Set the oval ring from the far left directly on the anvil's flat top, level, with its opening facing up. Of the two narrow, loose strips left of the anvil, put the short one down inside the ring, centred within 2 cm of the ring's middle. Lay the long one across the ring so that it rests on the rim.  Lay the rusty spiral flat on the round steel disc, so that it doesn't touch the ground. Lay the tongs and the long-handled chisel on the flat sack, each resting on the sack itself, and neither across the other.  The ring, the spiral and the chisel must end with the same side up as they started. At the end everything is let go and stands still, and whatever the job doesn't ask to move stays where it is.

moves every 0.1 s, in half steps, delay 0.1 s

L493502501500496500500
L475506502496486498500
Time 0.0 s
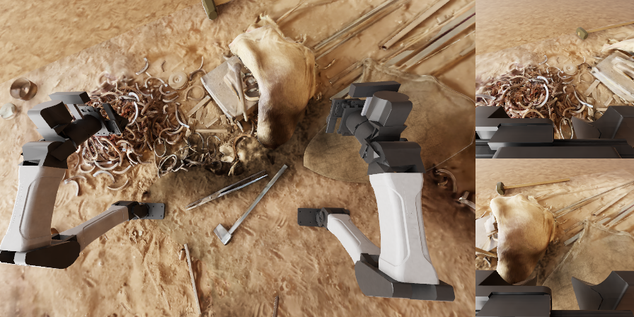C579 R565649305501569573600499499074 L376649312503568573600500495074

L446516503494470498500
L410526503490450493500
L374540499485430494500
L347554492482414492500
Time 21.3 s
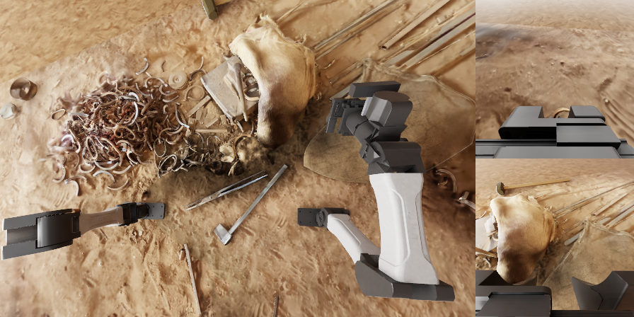C579 R565649305501569573600499499074 L286693203434566464454502589012

L498378551497522516490
L501378585497534516490
L507400601498540514490
L510418600499540513490
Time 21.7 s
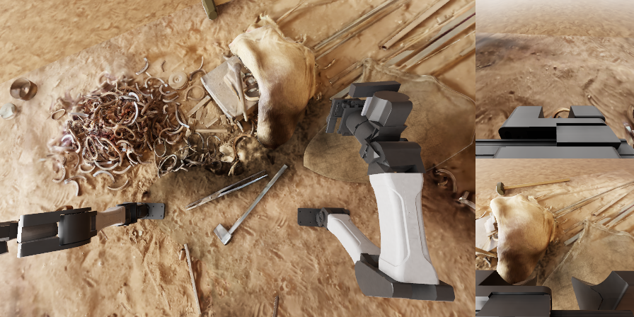C579 R565649305501569573600499499074 L288680211431566470462502592012

L509434591499538513490
L508438590501538513490
L504432593502538516490
L502424594505538519490
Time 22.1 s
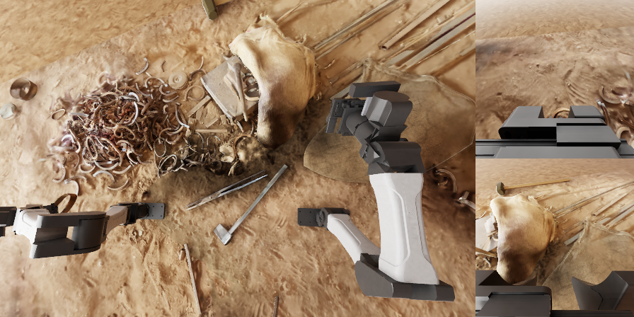C579 R565649305501569573600499499074 L292677223429568481477504597012

L501420596506538522490
L503420595508538523490
L510424595509538521490
L515428593509538521490
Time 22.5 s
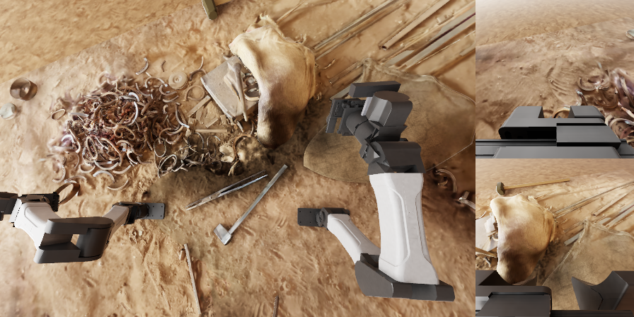C579 R565649305501569573600499499074 L296672238427568495497504600012

L519430595509540519490
L524432593511540520490
L528432592511540520490
L533432592512540518490
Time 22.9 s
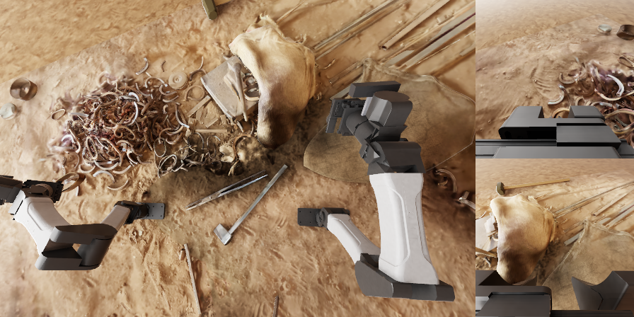C579 R565649305501569573600499499074 L302670251428568509515504599012

L535434591514540519490
L539436588515540517490
L541438587516540518490
L547440585517540516490
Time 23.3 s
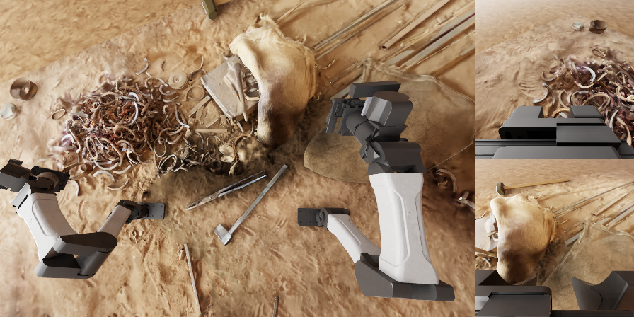C579 R565649305501569573600499499074 L310667263431569523535504594012

L550440586517540516490
L554440584518540514490
L556442582520540515490
L556444578521538513490
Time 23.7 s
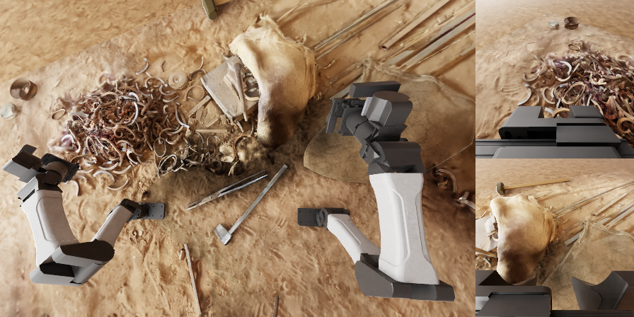C579 R565649305501569573600499499074 L320667274437569536553504584012

L559446577521538513490
L561448576521536511490
L563448577521534511490
L564448575524532510490
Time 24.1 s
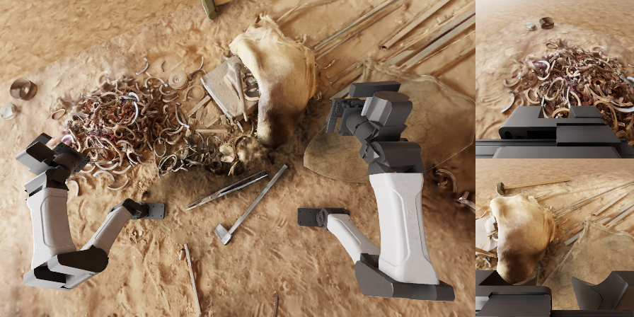C579 R565649305501569573600499499074 L331666284446569548570504571012

L562450574525528508490
L560452573523526508490
L561452578524524506490
L562452580524524506490
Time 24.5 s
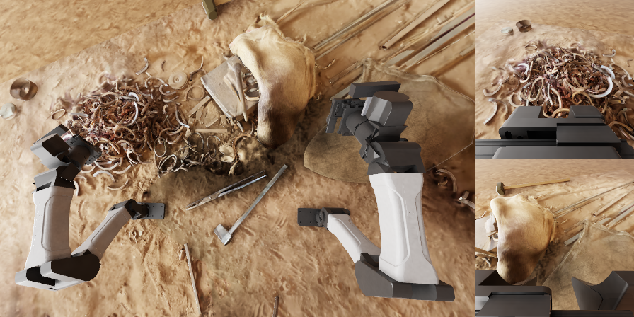C579 R565649305501569573600499499074 L343666291456569557582505557012

L563450581526524505490
L564450584529522504490
L567446589530520502490
L570446592532520501490
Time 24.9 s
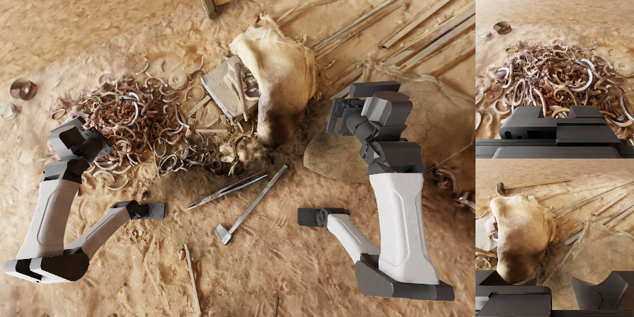C579 R565649305501569573600499499074 L355668298465571561590507544012

L571444593533520499490
L574444592534520497490
L577444591532518496490
L578444592532518496490
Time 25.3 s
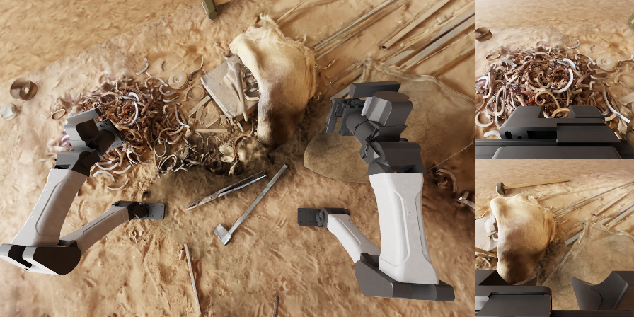C579 R565649305501569573600499499074 L366669305473571565594507532012

L581444591533518494490
L582444589533518494490
L584446588532518492490
L586446589532516492490
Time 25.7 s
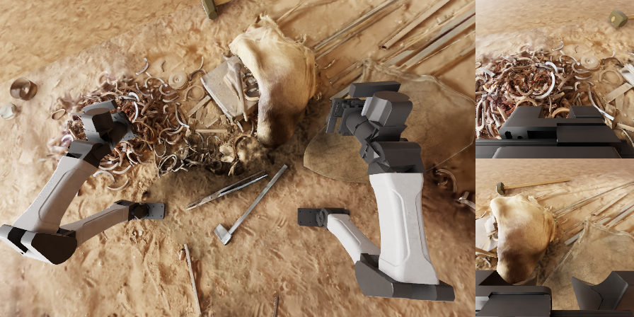C579 R565649305501569573600499499074 L376670312479571567597507522012

L589446588530516491490
L592446586530516491490
L594444585531516489490
L595446584529516488490
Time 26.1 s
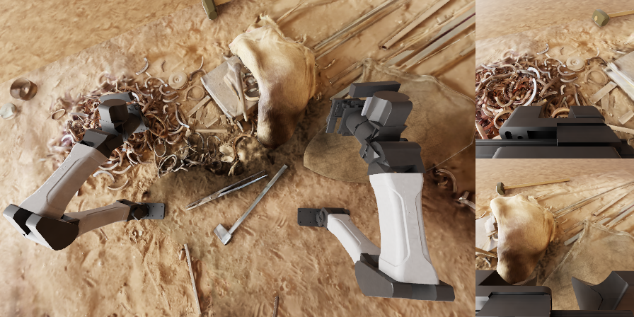C579 R565649305501569573600499499074 L390671321487571569599508511012

L595446584529516488490
L596448582528516486490
L598448581528516486490
L601448580528518486490
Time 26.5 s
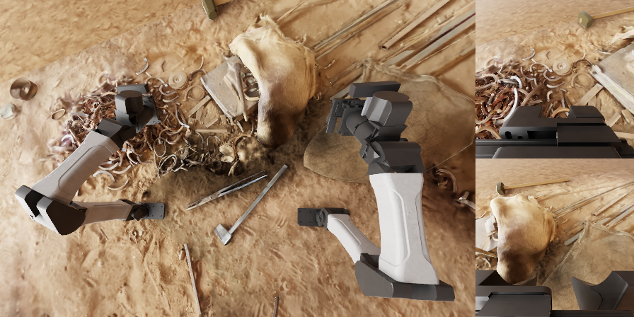C579 R565649305501569573600499499074 L402672328493571570600507503012

L604448579526518485490
L606448577526520485490
L607448576523522486490
L608450574521522485490
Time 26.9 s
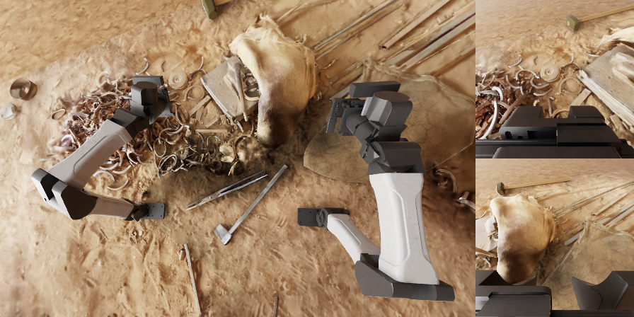C579 R565649305501569573600499499074 L414673336498570572600507496012

L609452570521524485490
L610454564519526486490
L610458559516528487490
L610460558514528487490
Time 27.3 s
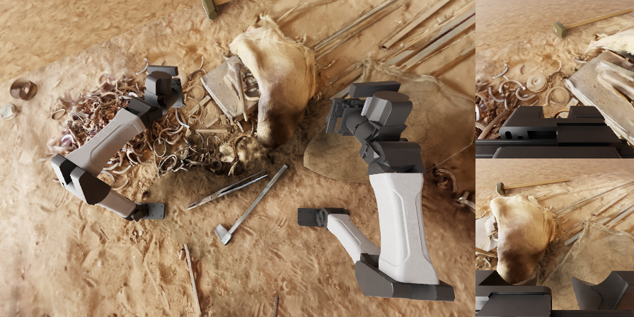C579 R565649305501569573600499499074 L427673346504568574599505489011

L607462554514528488490
L603470550511528489490
L596474545511528489490
L578474535510524491490
